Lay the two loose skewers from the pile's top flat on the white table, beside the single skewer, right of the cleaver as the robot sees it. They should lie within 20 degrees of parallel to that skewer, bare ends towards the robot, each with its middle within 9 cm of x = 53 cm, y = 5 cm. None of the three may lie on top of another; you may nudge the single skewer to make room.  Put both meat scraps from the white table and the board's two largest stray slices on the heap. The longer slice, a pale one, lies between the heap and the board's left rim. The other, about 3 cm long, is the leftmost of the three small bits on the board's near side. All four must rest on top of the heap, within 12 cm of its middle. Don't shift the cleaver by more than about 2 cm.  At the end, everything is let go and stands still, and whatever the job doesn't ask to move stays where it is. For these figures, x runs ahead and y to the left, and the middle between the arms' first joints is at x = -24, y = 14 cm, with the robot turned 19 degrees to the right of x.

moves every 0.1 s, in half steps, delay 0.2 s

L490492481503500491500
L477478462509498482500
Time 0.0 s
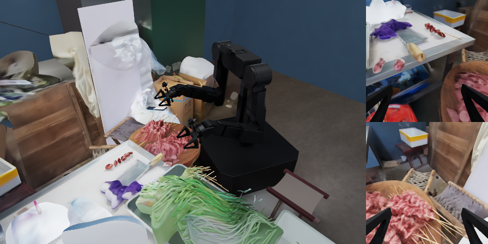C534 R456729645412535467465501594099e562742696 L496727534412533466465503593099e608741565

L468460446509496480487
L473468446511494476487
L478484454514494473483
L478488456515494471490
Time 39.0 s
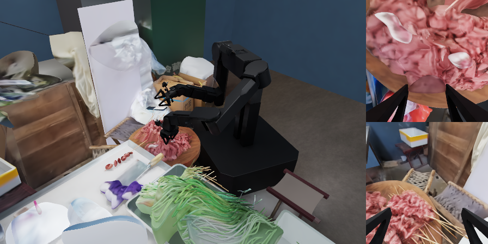C534 R456729645412535467465501594099e562742696 L478757574492600506559500581053e536677523

L488516509
L492518505
L495520507
L495522507
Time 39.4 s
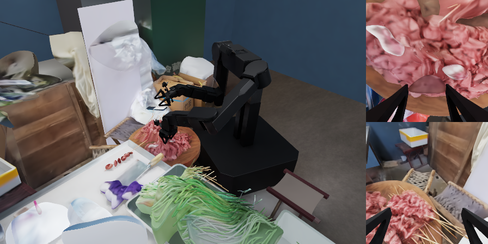C534 R456729645412535467465501594099e562742696 L477760577492599507558500581053e534679527

L495522507e497520514
L496520505e498518512
L499512508501498498515
L494502504498500499515
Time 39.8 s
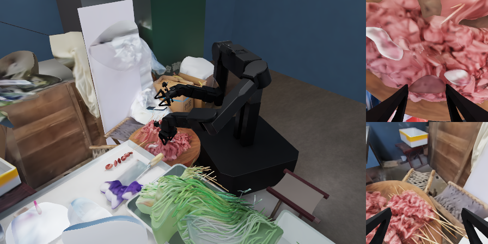C534 R456729645412535467465501594099e562742696 L476763578491599506558500581053e534681528

L492500504497500501509
L492500504
L494500504
L495500502
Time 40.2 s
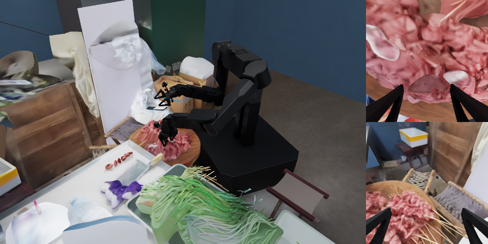C534 R456729645412535467465501594099e562742696 L476764578492600506558499582067e534683529

hold
hold
hold
hold
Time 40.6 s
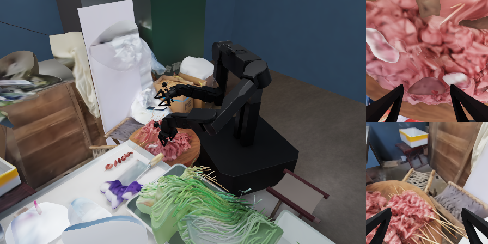C534 R456729645412535467465501594099e562742696 L476764579492599506558500582067e534683529

hold
R522512504505492498491 L506472494
R543526509512484496491 L511442487501498503500
R541526515511488498500 L507442492502500505500
R538522514514484497482 L513442477506492513500
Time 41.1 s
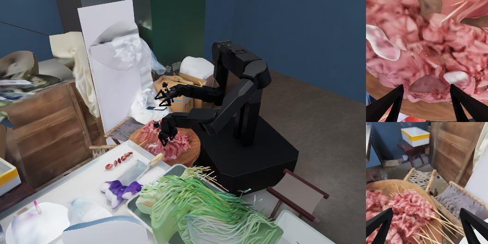C534 R458730645414536465462499592092e563741698 L477762578492600504557501582067e534682528

R539516503516476497482 L528446470508484520500
R532508512515482499492 L532452471507488517500
R539520510517480495484 L538460471507488517500
R546520502519472494484 L541460474508484524500
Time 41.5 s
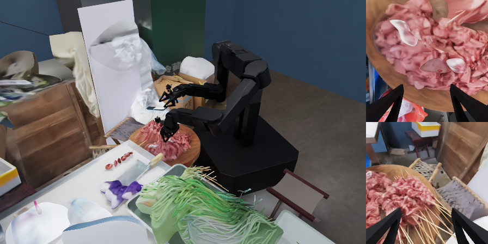C534 R465735648419543459451491587071e566738708 L479751572482598505549505587067e541678520

R547524512524470494476 L555462467510482525500e589516443
R547526512524470494484 L555468454508480524500e594518447
R547528511523470495475 L553472466511480523500
R550530509521470495483 L550470467509482527500
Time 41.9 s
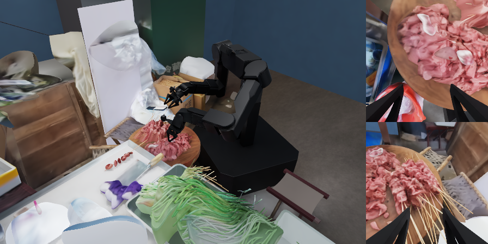C534 R473740649430552451435483574042e566733720 L485744564464593504535510593067e554679510

R554540511522470493491 L550472463508482526500
R554546509522470493500 L554478458508480524500
R537554503513482494500 L551478459508480524500
R522560499506496496500 L552480457508480524500
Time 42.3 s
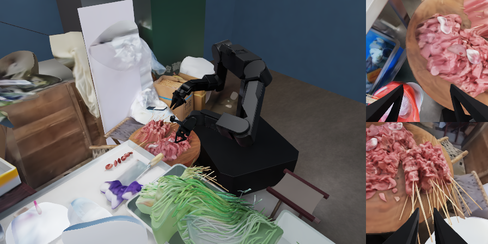C534 R482746651443562447421475556020e565727730 L492739556445584501518510598067e570681503

R512550502504500495500 L552480455508480526500
R513530500501500492500 L554484451506478524500
R509514499 L538490471504488512500e560506494
R507510498 L532492477504492508500e553504496
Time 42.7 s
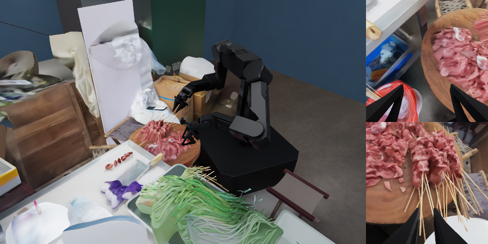C534 R485753651446565446418473550020e565725733 L500736546430571495500507600067e585683499

R505510498 L527486473505488515500
R507510498 L535492468504488512500
R505508498 L532496471502490507500
R505506498 L518494485503494503500
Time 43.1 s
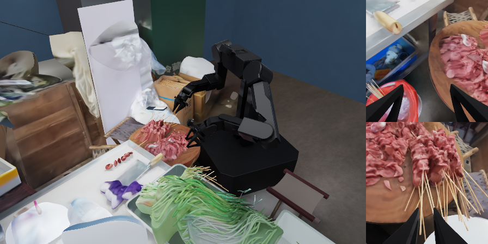C534 R485754651446565447418474551020e565725733 L506734540424564491491504600067e595684498

R504504499 L514494490503498503500
R503504499 L516492486502496505500
L521496482501496503500
L517496487501496504500
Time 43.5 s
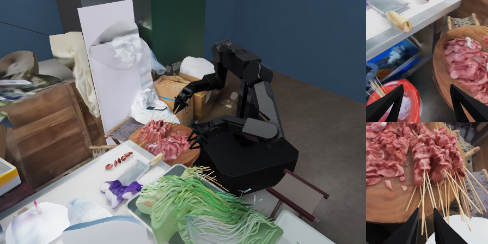C534 R486754651447566446418475551020e566725732 L508734537421561488487502599067e600683497

L516496486
L517498489501496503500
L516494486
L513496494
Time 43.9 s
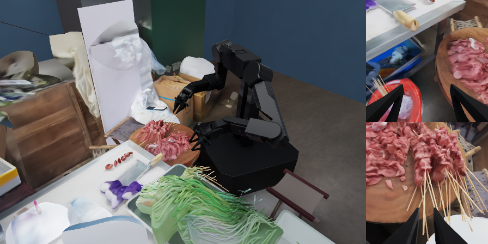C534 R486755651447566446417475551020e566725732 L511734534420558486484502599067e603682497

L508494496
L504494499
L504496499
L504498499
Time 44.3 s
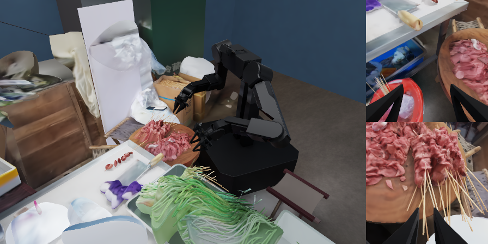C534 R486755651447566446417475551020e566725732 L512734533420558485483502599067e604681497

hold
hold
hold
hold
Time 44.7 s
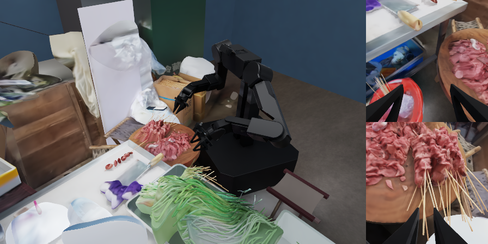C534 R486755651447566446417475551020e566726732 L512733533420558486483501599067e605681497

R493512495
R487526489499502502500
R482538485
R479534482
R477526487
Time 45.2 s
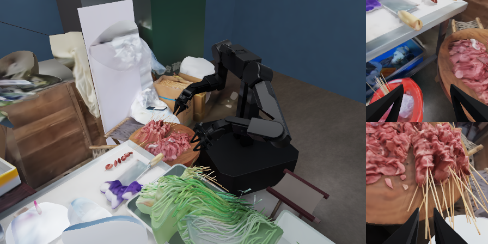C534 R486759650447566446417475551020e566727731 L512733533420558486483501599067e605681497

R479520493
R485508495499502502480
R488498498501502503480
R488492498501500504494
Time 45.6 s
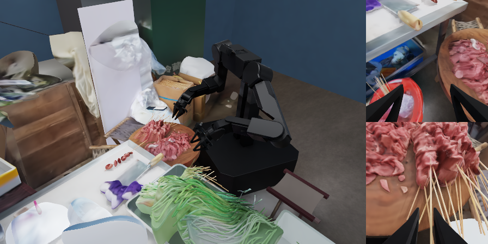C534 R484765647448566446417476551013e564729728 L512733533420558486483501599067e605681497

R489492496
R490492498
R490492498
R492478499
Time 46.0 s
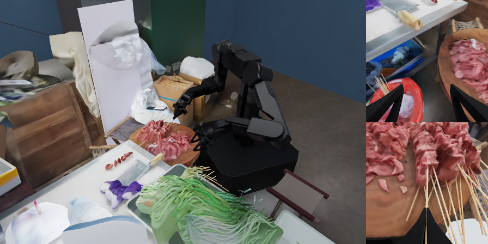C534 R484765647447566447418476551000e564729727 L512733533420558486483501599067e605681497

R494462500
R496436494
R493414491496500505500
R486398484495500509500
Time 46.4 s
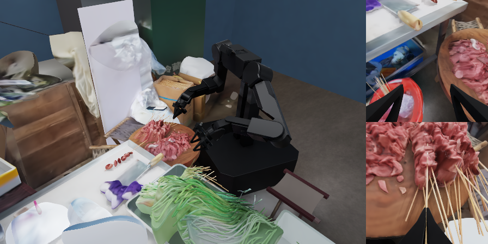C534 R484764647448568448417476551000e563729727 L512733533420558486483501599067e605681497

R487394483497498509500
R491426488497498508500
R491456497497498509500
R495484507
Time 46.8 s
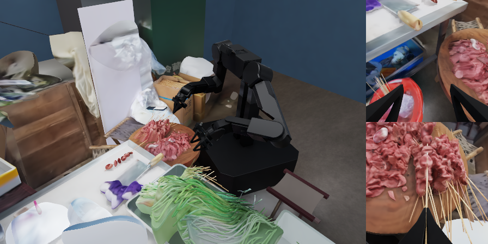C534 R483750644448568447417477551000e560730726 L512733533420558486483501599067e605681497

R497488508
R497488509
R497488509
R500490506
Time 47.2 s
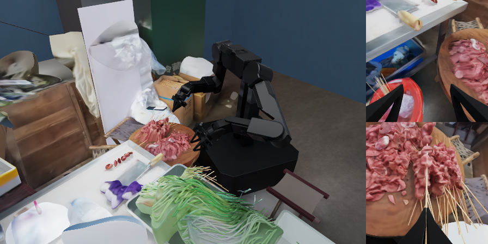C534 R483747643447566447418476551000e559730726 L512733533420558486483501599067e605681497

R501494503
hold
hold
hold
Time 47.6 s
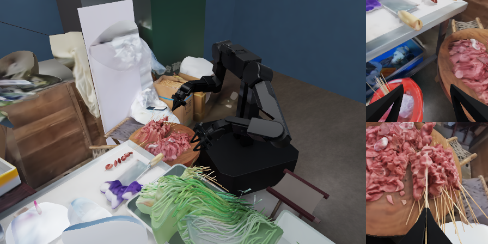C534 R482746644446565447418475551000e559729726 L512733533420558486483501599067e605681497

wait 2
R495472485
R490444469
R466420428491500501500
R458418398487502495500
R463442395484502490500
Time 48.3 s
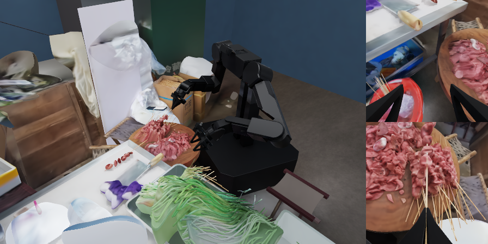C534 R480741643447568449418475552000e555730724 L512733533420558486483501599067e605681497

R469466410485500488500
R469492427489502483500
R478500443492500487500
R475494440492502487500
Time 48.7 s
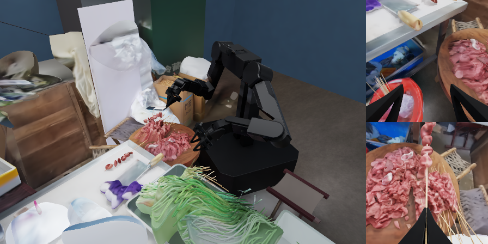C534 R473729627450566445418484555000e541735708 L512733533420558486483501599067e605681497

R471496432491504484500
R468490412487502483500e443494428
R479494435492500487500e452490457
R477502441496500488500
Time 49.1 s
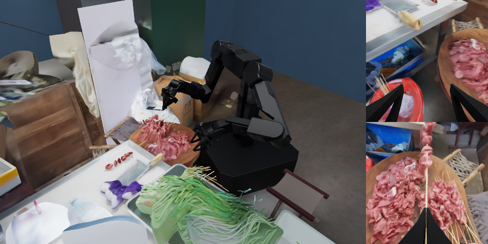C534 R468726617454567442419495559000e534736697 L512733533420558486483501599067e605681497

R474504431492502482500
R468498412488500481500
R475494434492500487500
R477504439493502485500e462482459
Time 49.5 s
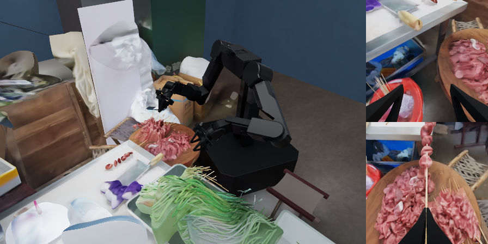C534 R462725606458567439421506561000e526734688 L512733533420558486483501599067e605681497

R474508429492502482500e461478454
R468504418493500483500
R478498432492500487500
R481506436494500487500
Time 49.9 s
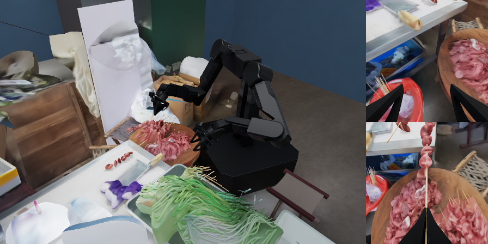C534 R456724596463566435424518562000e520731680 L512733533420558486483501599067e605681497

R473512433493502485500
R466506418492502482500e456464444
R477500434494500487500e460466462
R477510441499498491500
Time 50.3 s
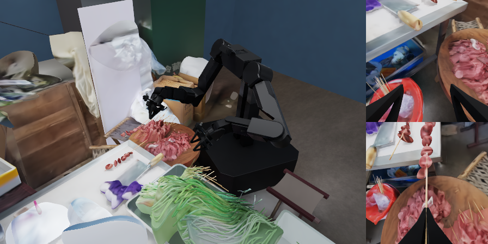C534 R450723585467565431427528562000e515727670 L512733533420558486483501599067e605681497

R476518432497500486500
R472522418497500484500
R481508436498500489500
R481516440501498492500
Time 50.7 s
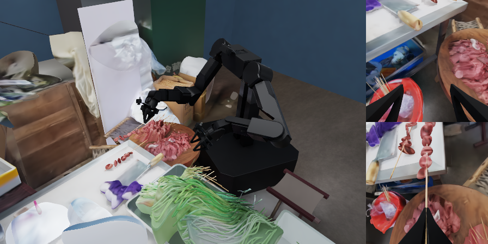C534 R444724574470564429430536562000e508721663 L512733533420558486483501599067e605681497

R475526434e462450463
R475528427502498494500e458440457
R486520450509496499500
R496528458506496496500
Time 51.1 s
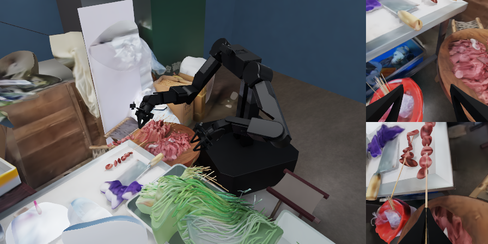C534 R437726564471562427432540561000e503714656 L512733533420558486483501599067e605681497

R498534459
R500532460504496495500
R502522465
R503518469
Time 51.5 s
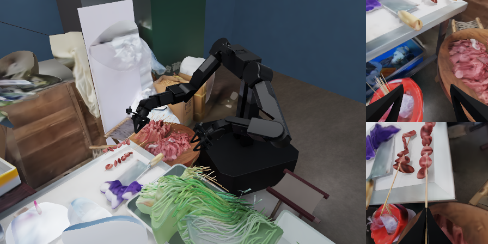C534 R433730558471563428432539562000e499708652 L512733533420558486483501599067e605681497

R508518473e486472486
R511518476e487476489
R502520488509498503500
R498522495
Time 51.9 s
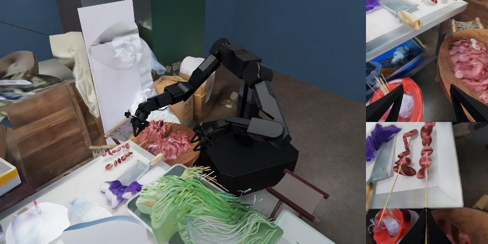C534 R433732554473562427432542560000e497704649 L512733533420558486483501599067e605681497

R501522492
R503514491
R504506489
R507500488
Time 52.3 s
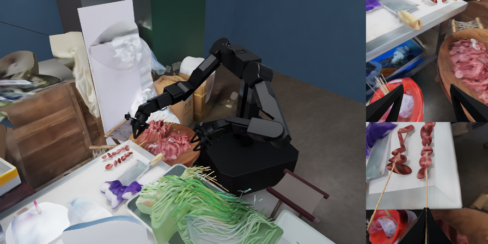C534 R432736554472563428433540562000e496703649 L512733533420558486483501599067e605681497

R507500488
R507500488
R507500486
R509500488
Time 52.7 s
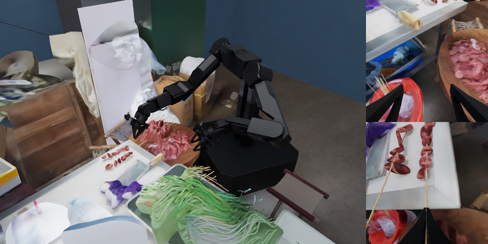C534 R432736554472564428433540562000e496702649 L512733533420558486483501599067e605681497

R507502492
R503502497
hold
hold
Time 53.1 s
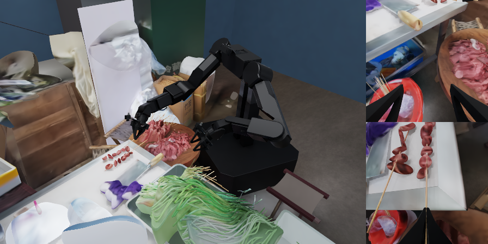C534 R433736553472564429432539562000e496702647 L512733533420558486483501599067e605681497

hold
R509500493
R519500483
R528498476
R534496472
R535498472
